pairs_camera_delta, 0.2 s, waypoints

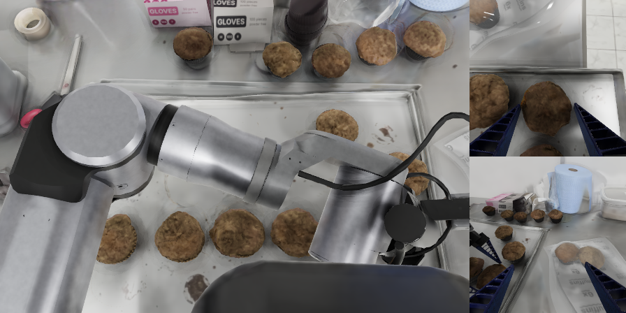R 450 84 533, -33 -76 56, 94 -30 14, 103. L 276 118 639, 58 23 78, 5 95 -32, 79. Camera 698, 0 -32 -95

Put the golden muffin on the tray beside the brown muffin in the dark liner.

L: position x=-1 y=-7 z=-14 rotation rx=-0.2 ry=+0.3 rz=-0.4
